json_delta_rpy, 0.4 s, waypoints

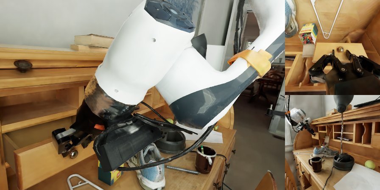R 659 256 212, 61 -4 -79, 7 100 0, 42. Camera 358 469 436, 51 -82 -25, -83 -55 9

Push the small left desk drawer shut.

{"arm": {"position": {"x": 62.2, "y": -0.7, "z": -4.9}, "rotation": {"roll": -0.6, "pitch": -0.4, "yaw": 1.0}}}
